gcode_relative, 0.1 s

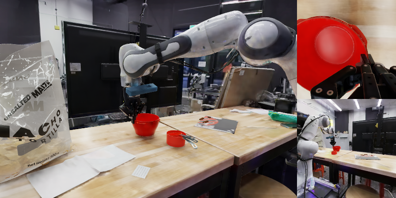R 658 186 85, 0 -12 -99, 7 99 -12, 4. Camera -7 616 330, 78 -60 -17, -60 -80 4

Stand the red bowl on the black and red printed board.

G91 G1 X0.2 Y-0.1 Z3.5 A0.0 B0.0 C0.0 S0.0
